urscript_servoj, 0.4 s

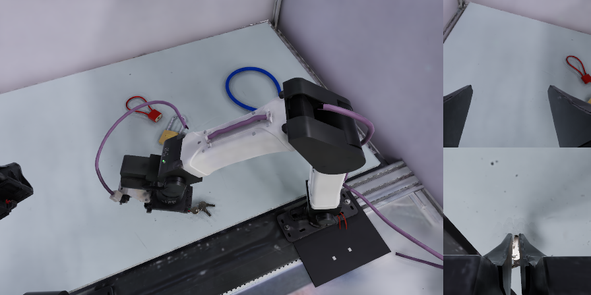R joints 66 103 67 -40 -1 -1, 138 6 36, 10 23 -97, 92 -39 0, 6. L joints -20 22 36 -24 -27 -14, 227 299 261, 98 13 -15, 15 -97 18, 86. Camera -111 -10 700, 48 -18 -86, -37 -93 -1
servoj([1.1556, 1.7993, 1.1750, -0.6972, -0.0148, -0.0135]) # right
rq_move(236) # right
servoj([-0.3439, 0.3770, 0.6232, -0.4213, -0.4693, -0.2446]) # left
rq_move(0) # left

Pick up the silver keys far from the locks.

servoj([1.0658, 1.6173, 1.1222, -0.6058, -0.0017, 0.2086]) # right
rq_move(255) # right
